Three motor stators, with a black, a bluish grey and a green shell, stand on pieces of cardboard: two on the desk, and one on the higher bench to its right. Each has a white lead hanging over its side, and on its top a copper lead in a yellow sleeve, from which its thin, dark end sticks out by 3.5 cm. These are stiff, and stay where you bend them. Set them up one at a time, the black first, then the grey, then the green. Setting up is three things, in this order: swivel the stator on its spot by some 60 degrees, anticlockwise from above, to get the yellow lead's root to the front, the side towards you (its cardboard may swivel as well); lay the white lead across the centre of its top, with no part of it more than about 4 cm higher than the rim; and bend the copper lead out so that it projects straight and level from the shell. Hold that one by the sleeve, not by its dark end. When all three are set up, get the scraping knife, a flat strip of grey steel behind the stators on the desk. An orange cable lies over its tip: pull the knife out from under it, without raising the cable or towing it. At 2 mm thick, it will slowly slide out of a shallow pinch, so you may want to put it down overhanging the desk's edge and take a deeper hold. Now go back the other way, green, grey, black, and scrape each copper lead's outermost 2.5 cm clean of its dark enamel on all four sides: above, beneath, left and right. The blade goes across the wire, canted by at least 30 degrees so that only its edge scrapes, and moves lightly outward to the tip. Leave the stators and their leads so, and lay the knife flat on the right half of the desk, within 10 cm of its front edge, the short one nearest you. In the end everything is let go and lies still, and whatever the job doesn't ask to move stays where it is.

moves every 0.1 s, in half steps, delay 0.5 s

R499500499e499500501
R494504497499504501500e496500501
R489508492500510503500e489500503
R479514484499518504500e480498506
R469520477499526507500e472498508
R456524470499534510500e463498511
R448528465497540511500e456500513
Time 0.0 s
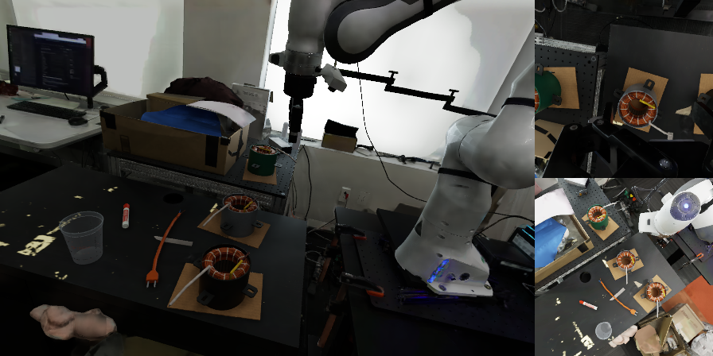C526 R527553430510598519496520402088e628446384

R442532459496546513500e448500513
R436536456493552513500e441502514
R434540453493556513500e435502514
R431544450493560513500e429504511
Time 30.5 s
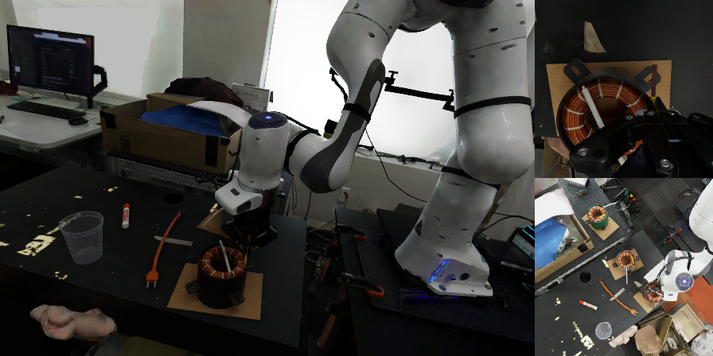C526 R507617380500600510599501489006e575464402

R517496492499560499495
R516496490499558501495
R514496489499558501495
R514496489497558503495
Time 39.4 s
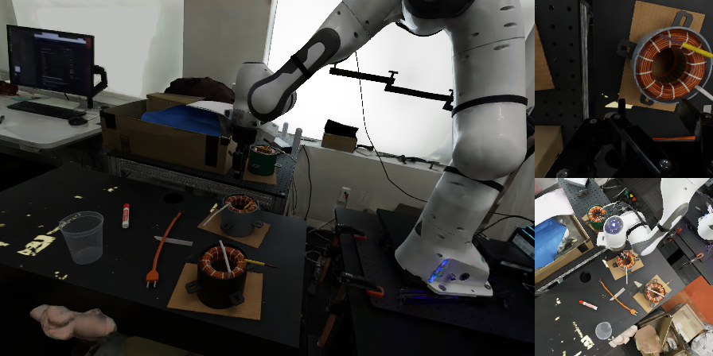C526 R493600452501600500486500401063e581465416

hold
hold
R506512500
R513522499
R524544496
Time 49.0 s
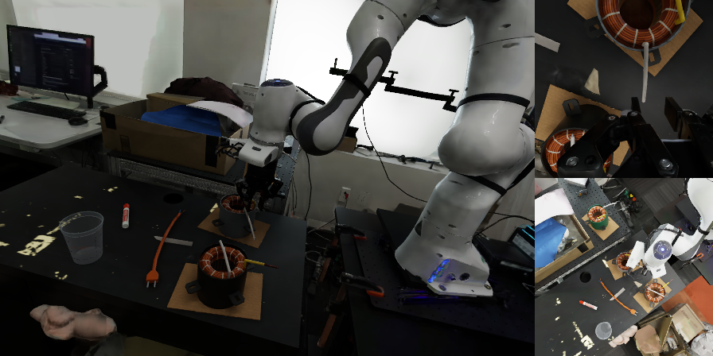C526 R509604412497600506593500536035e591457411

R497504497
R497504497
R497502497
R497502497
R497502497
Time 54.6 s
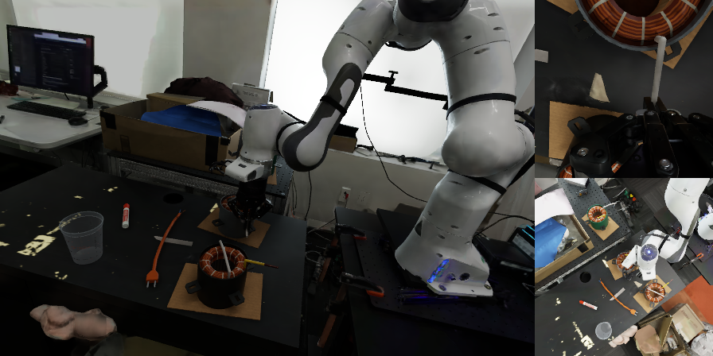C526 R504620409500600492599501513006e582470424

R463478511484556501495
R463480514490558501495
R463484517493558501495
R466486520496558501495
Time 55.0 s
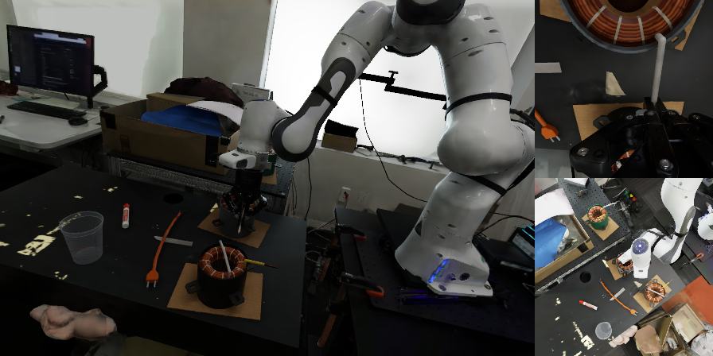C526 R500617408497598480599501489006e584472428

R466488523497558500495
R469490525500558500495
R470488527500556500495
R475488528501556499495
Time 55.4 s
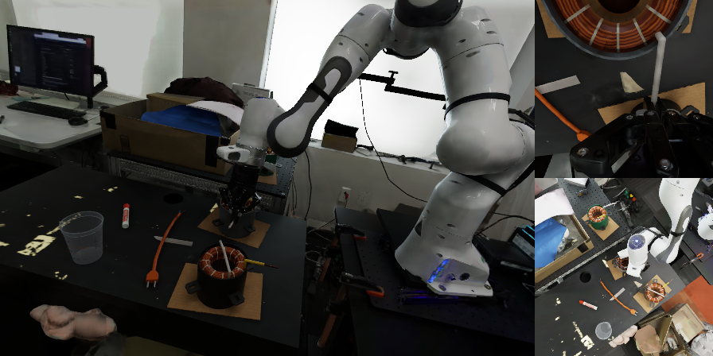C526 R495616410489596476592501462006e584473430

R476486530501556499495
R479486533501558499495
R480486534501558499495
R482486535500558500495
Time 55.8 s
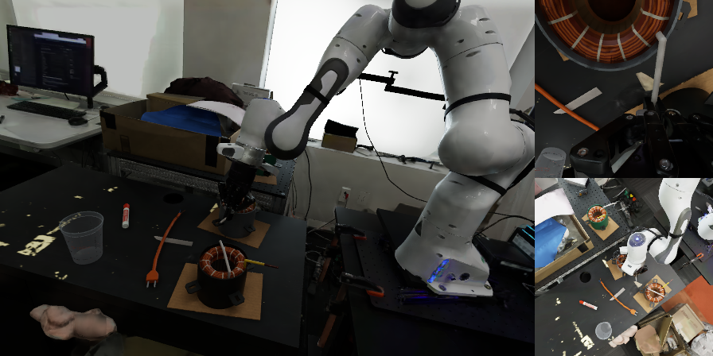C526 R490616412482596478577500436006e582473428

R484486535500558500495
R489486537500558500495
R490486538501558499495
R493486538501558499495
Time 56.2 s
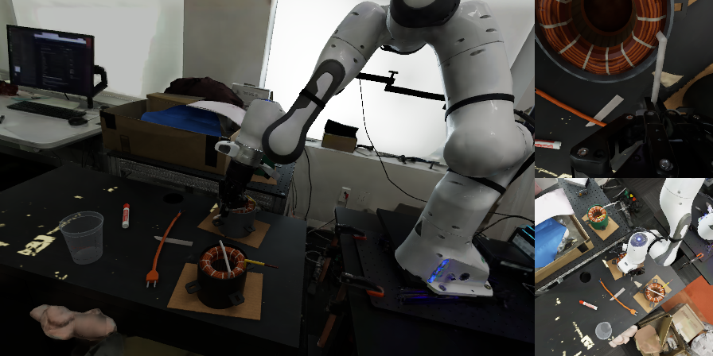C526 R486616416477596484556500417006e579472424

R496486538500556500495
R499484538500556500495
R501484538500558500495
R504484538500558500495
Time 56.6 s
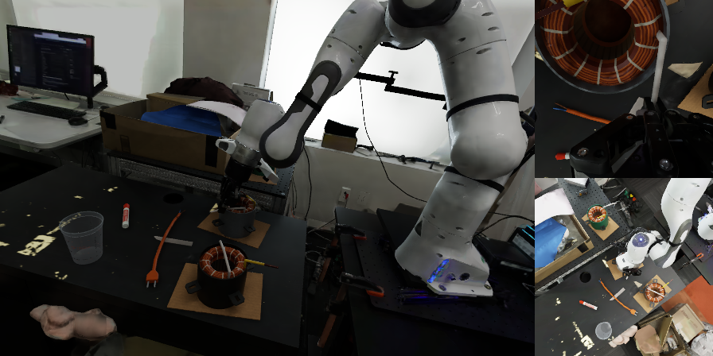C526 R484616421473596492530500404006e575471419

R507484538500558500495
R508484537500558500495
R511484537499558501495
R516484535499558501495
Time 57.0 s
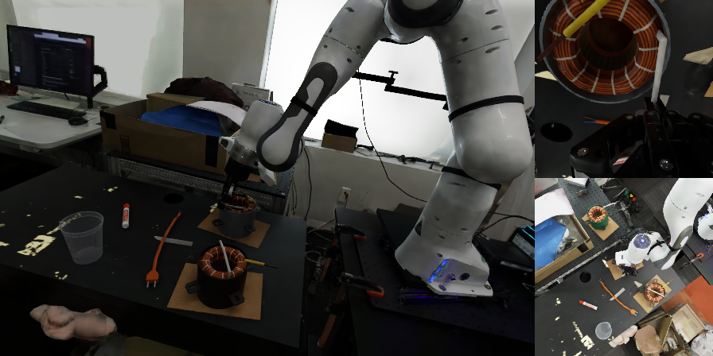C526 R483616427473596500502500400006e572471412

R517484534499558501495
R520486534499560501495
R524488533497560500495
R530492530497560500495
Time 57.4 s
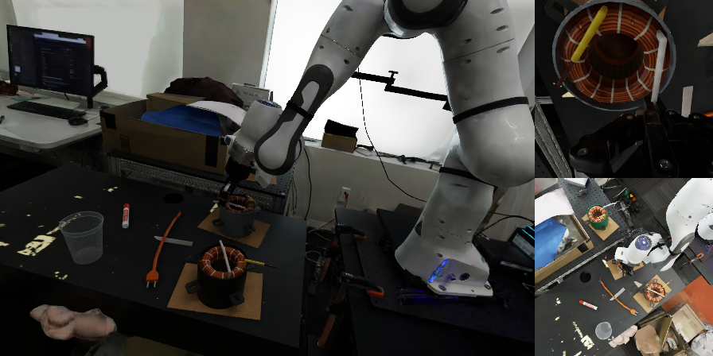C526 R483616432474596508473501404006e569470405

R534496528496560499495
R540500526496560496495
R544502524494560494495
R544502521493556496495
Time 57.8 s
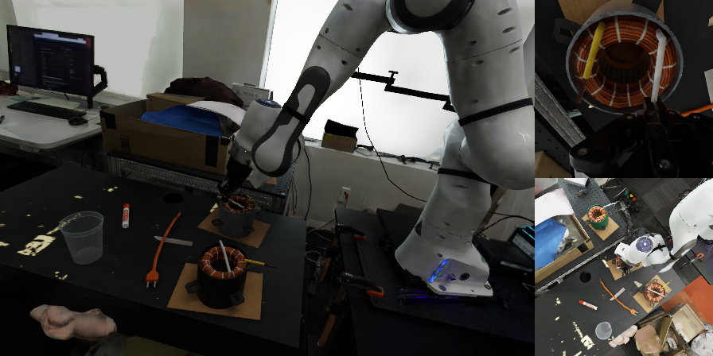C526 R485615437476596516447501415006e566470397

R542504517493554496495
R540504514493546496495
R537504511493540496495
R530504507494526497516
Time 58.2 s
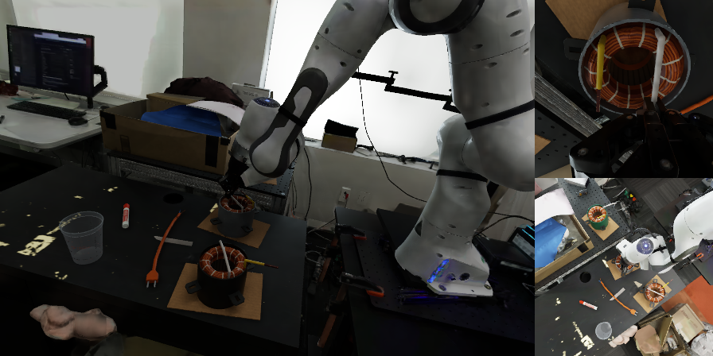C526 R487614441481596522425500434006e565470390

R524504504496518496516
R520504503496510496514
R520508497494508494506
R520500492490506493500
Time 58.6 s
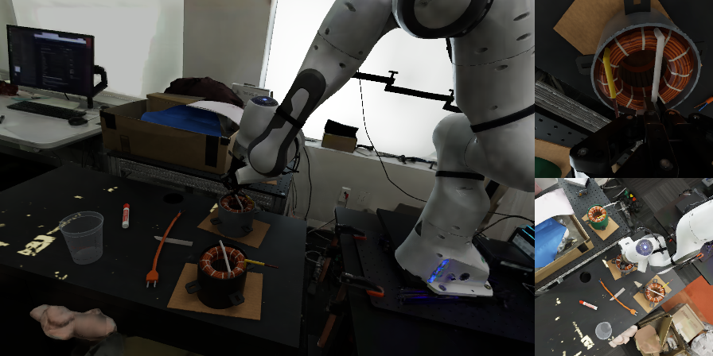C526 R491614444487596525411500454006e564471385

R520490489486506491500
R518470490482500490500
R517450489476496490500
R528444489473484487505
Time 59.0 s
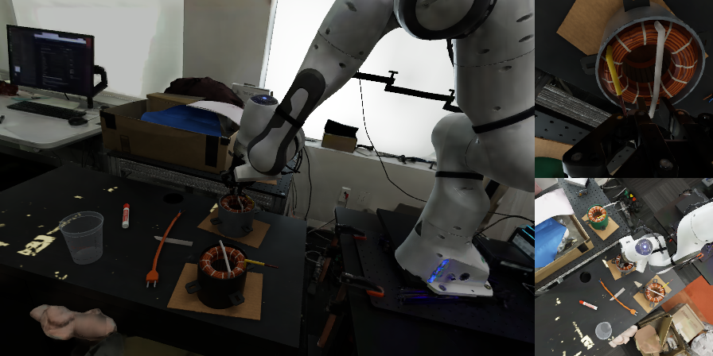C526 R492613446488596527408499460022e564471383

R537442489469474486505
R542454486470468487500
R542466483475468489500
R538476482480470491500
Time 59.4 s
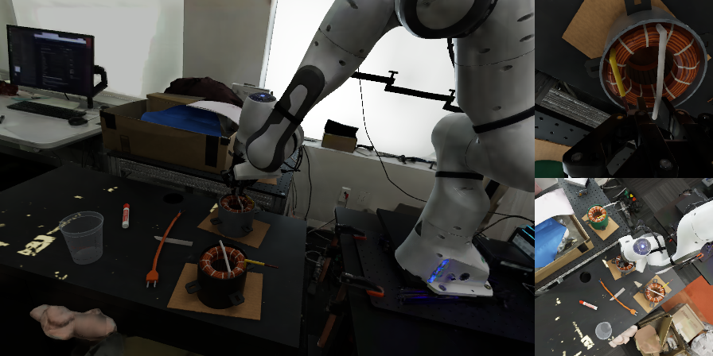C526 R493612446491597524407501462022e565470384

R533484479482476493500
R533488476484478493500
R533488479484478493500
R534486480484478496500
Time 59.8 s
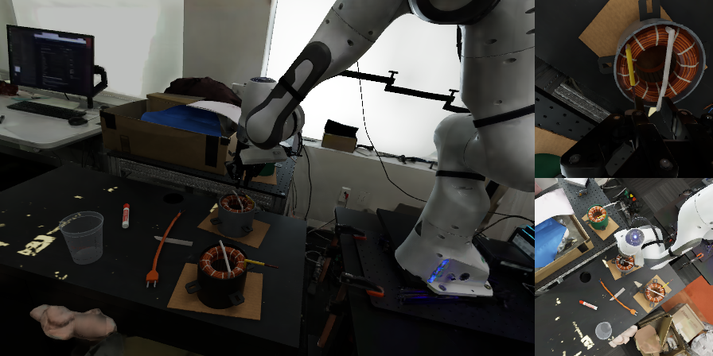C526 R497606446496599513412502453027e571465389

R533486482484480496500
R528486483486484497500
R523488480489490497500
R518490479490494499500
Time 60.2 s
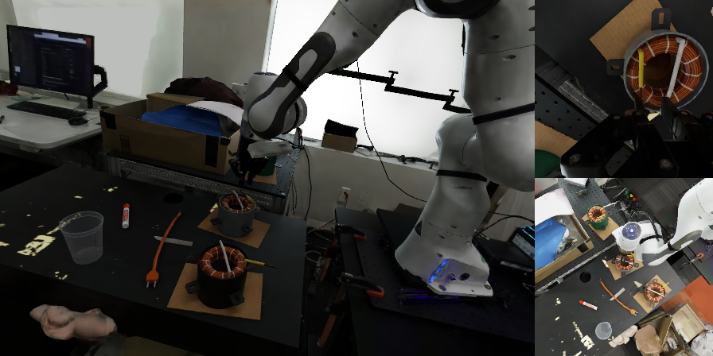C526 R500604446498600508417503444027e574463392

R517492477492494500500
R517494480492494500500
R518494482492496500500
R517492486493498499500
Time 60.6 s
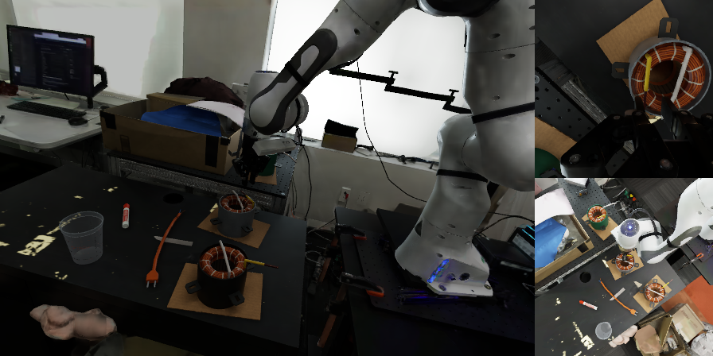C526 R502603446500600505422503438027e575462393

R513492490
R506494494
R501500496
hold
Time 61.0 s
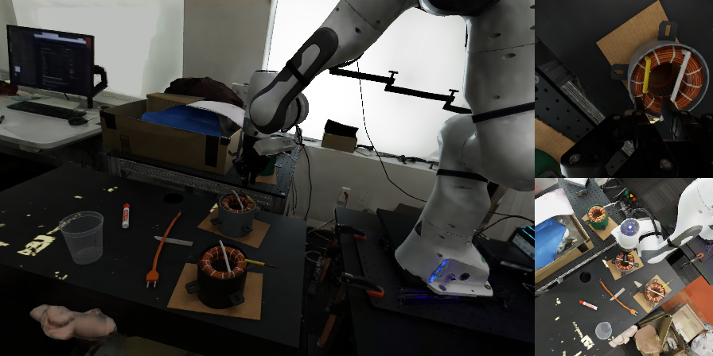C526 R502603445500600503423502436027e576461393

R497506500
R497504503
R497504503
R496504504
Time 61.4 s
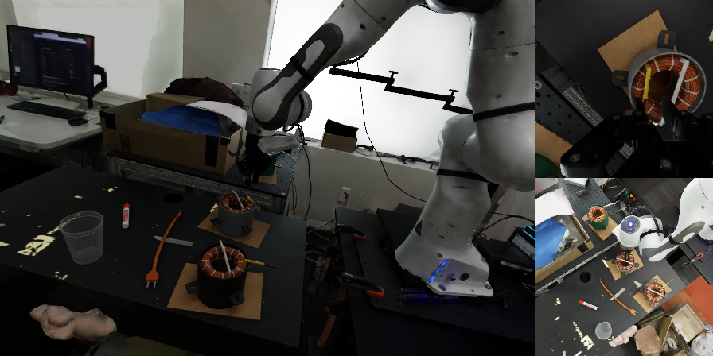C526 R504601444500600501424501435027e578460394

R496504504
R496504504
R496504504
R496504504
R496504504
R496502504
R496502504
R496500504
R497500503
hold
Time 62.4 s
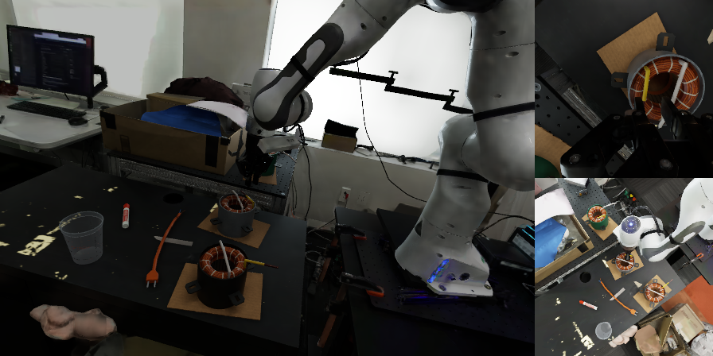C526 R504602443500600500424500435027e578460394

hold
hold
hold
R499512501500504500500
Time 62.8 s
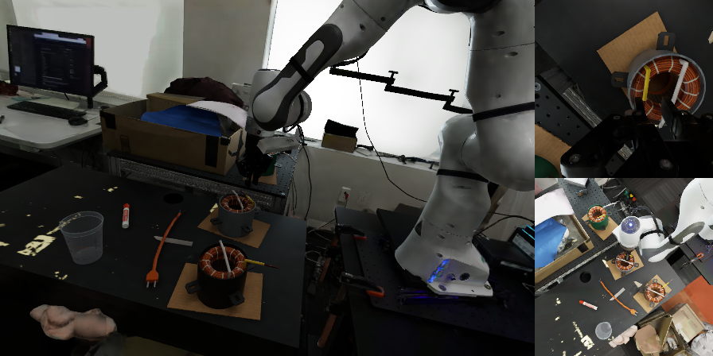C526 R504602443501600500424501435027e578460394

R497526500500506500500
R496544501501510501500
R494556500501510501500
R493560499501508501500
R493558499500506500500
R492548500
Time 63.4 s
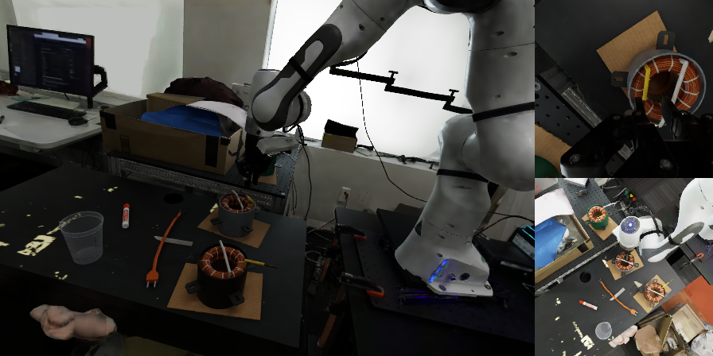C526 R504602444501600500423501436027e577461394

R490540501
R492530503
R493524501
R494514500
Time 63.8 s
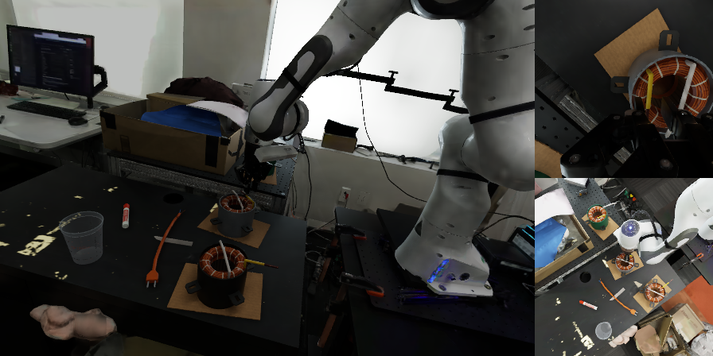C526 R504609443501600501420501439027e573464394

R493508499
R493502499
R494500497
R496500499500498503474
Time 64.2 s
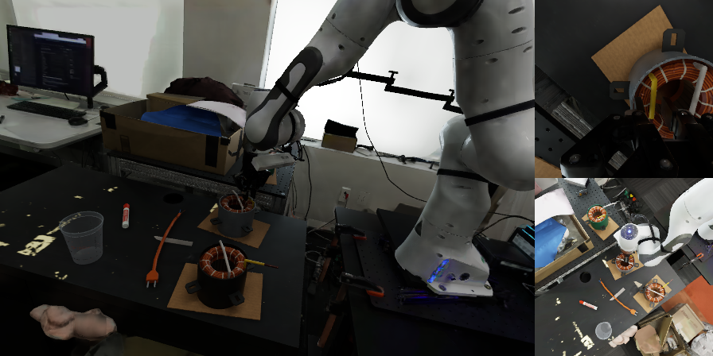C526 R504615444502600501419502441027e569467395

R497500497500498503474
R499500499500498503477
R500500497500498503486
R501500499499498501494
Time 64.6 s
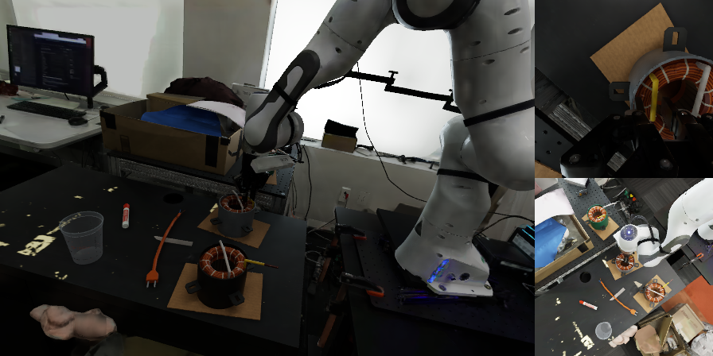C526 R504617444502600501419502441027e568468396

R501500499500498500495
R501500499501498501495
hold
hold
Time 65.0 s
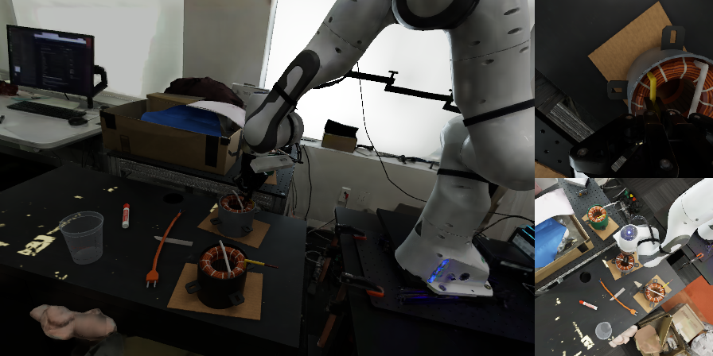C526 R503617444501600501419501441007e568468396

hold
hold
R503500500501508501495
R504500501501514501495
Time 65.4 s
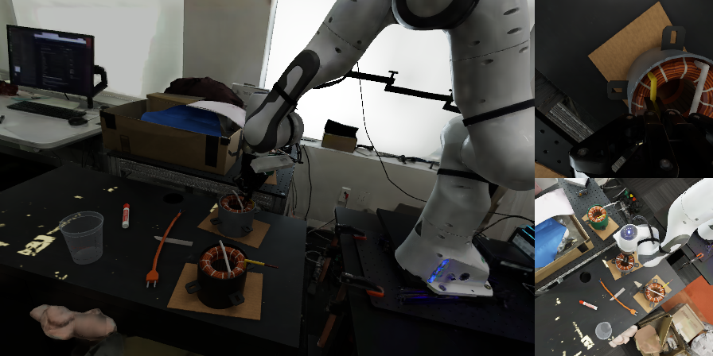C526 R503617444500600500419501441006e568468396

R508498503503528503495
R510498504506538503495
R513496504508546503495
R513496504513552504495
R516494504514556503495
R516494504514558503495
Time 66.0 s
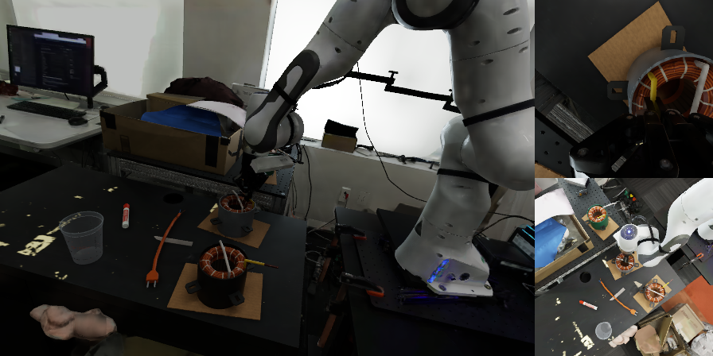C526 R503617444500600500418500443006e568468396

R516496501511558503495
R516496501508560500495
R516496499506560500495
R517498497504560499495
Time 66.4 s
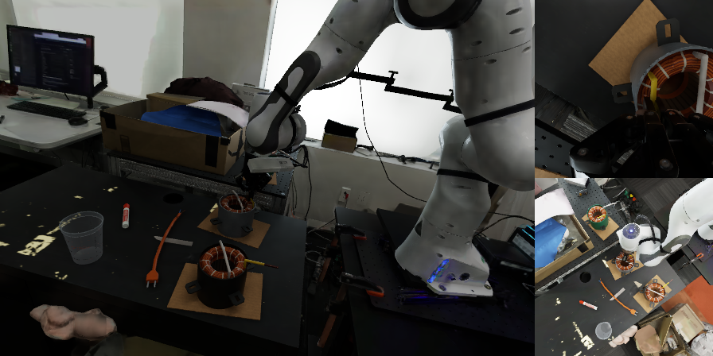C526 R505617445499600503408500461006e568468394

R516498496503560500495
R516498496501560499495
R516498493500560497495
R516498493500560497495
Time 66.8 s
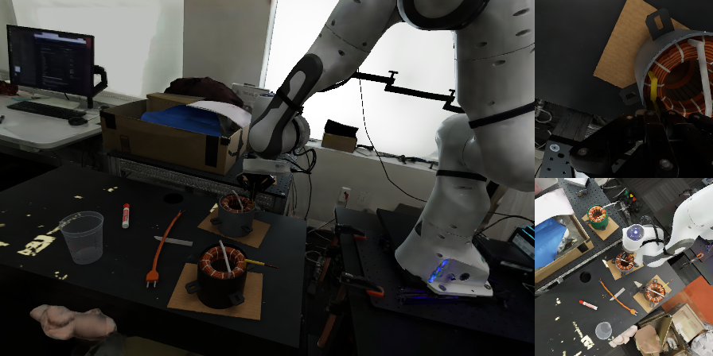C526 R507616446499600508401500488006e568468390

R514498492500560497495
R514498492500560497495
R514498489500560497495
R513498487500560497495
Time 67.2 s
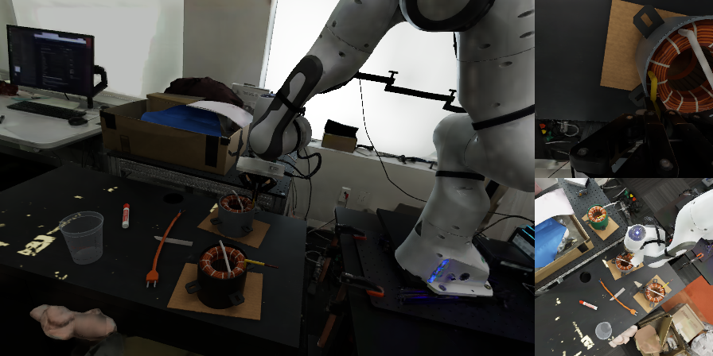C526 R509616446501600509401499516006e567468387

R513498487500560497495
R511498486500562497495
R510498484499562499495
R510498484499560499495
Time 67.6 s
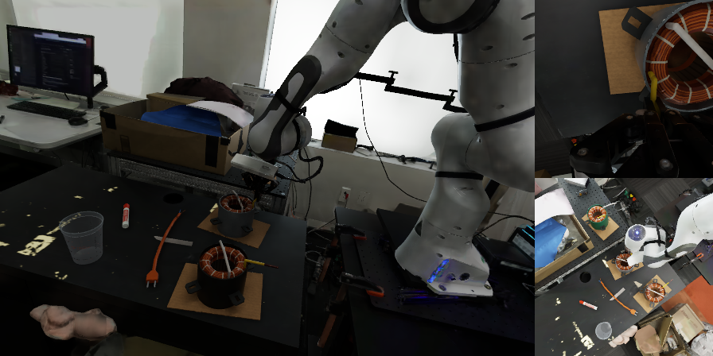C526 R511616445503600508410500543006e567468384

R507498484499560501495
R506498483497560503495
R506498483497560503495
R504498482497560503495
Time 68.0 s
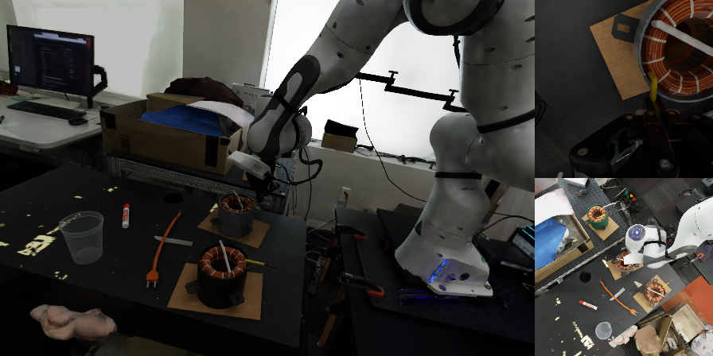C526 R514616444505600506426500567006e566468381

R501498482497560503495
R501498482499560504495
R500498480499562504495
R499498482499562504495
